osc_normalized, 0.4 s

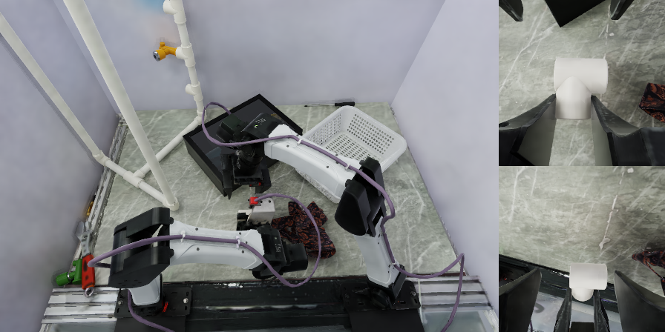R 254 56 153, 9 22 -97, 13 -97 -20, 74. L 175 48 115, 88 19 -43, 12 -98 -19, 33. Camera -141 32 851, 57 0 -82, -2 -100 -2

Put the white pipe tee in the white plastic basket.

[0.002, 0.001, 0.002, -0.001, 0.000, -0.001, -0.70, 0.001, -0.002, 0.005, 0.004, -0.007, -0.007, 0.61]
